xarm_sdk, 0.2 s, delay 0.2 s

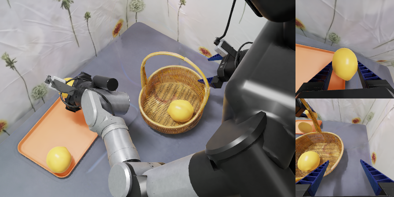R 238 -229 103, 80 10 -59, 13 -99 1, 103. L 598 91 86, 80 -17 -57, 12 -89 43, 68. Camera 42 450 968, 29 -45 -84, -84 -55 0
right.set_servo_cartesian([237.8, -229.1, 103.1, 178.6, -53.5, 8.9])
right.set_gripper_position(850)
left.set_servo_cartesian([597.5, 91.1, 86.0, 143.1, -44.1, 35.3])
left.set_gripper_position(561)

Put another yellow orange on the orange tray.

left.set_servo_cartesian([608.8, 97.9, 60.6, 142.9, -44.2, 37.6])
left.set_gripper_position(476)
